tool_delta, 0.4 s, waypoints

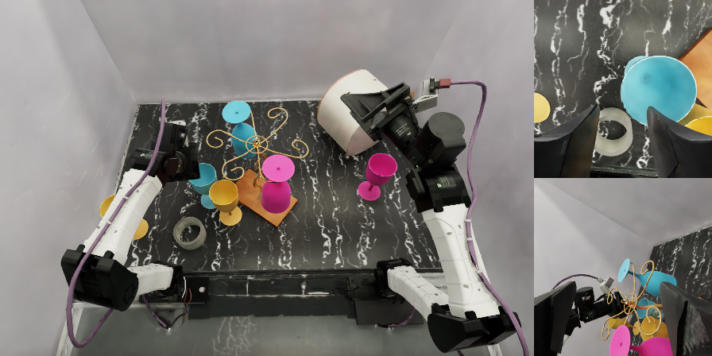R 175 502 479, -49 -8 87, 43 84 32, 87. L -258 760 472, -8 81 58, 99 1 12, 47. Camera 959, -3 86 51, 100 3 0

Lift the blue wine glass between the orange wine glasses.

R453469512510498536501 L492501553500500499487
